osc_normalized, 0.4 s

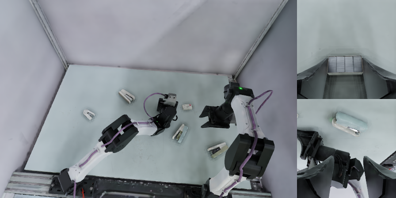R 313 -283 159, 0 21 -98, -100 -5 -1, 49. L 490 -120 18, 97 -10 -21, -11 -99 -3, 55. Camera -84 -28 938, 54 2 -84, 7 -100 2

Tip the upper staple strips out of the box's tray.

[0.000, 0.000, 0.000, 0.000, 0.000, 0.000, -0.14, -0.219, 0.247, 0.053, 0.025, 0.299, 0.103, -0.21]
